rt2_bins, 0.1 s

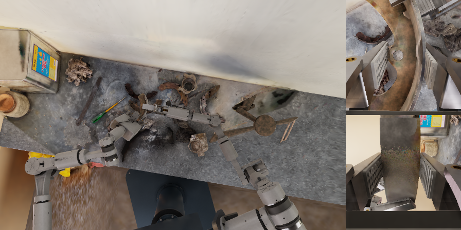R 502 -37 320, 45 89 0, 1 0 -100, 39. L 467 4 318, 28 -30 -91, -79 -61 -4, 35. Camera 318 -123 1488, 10 -2 -99, -26 -97 -1

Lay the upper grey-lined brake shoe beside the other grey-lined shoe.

0 128 128 128 128 128 128 48 128 127 130 127 128 127 255
